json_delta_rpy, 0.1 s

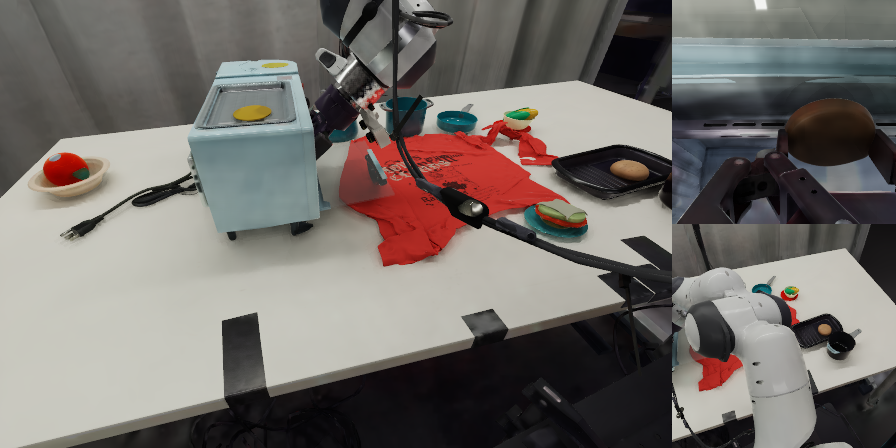R 720 249 87, 15 70 -70, -98 21 1, 62. Camera 137 378 391, 73 -28 -62, -38 -93 -3

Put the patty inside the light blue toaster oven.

{"arm": {"grip": 0.63}}
